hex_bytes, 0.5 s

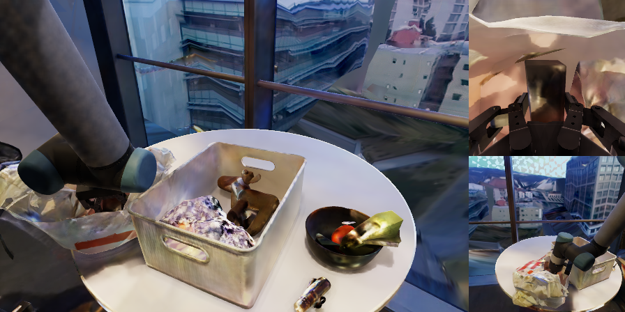R -326 470 602, -10 98 19, -95 -3 -32, 51. Camera 534, -1 47 89, 100 2 0

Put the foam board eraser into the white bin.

7877A370B86784F58CDF1
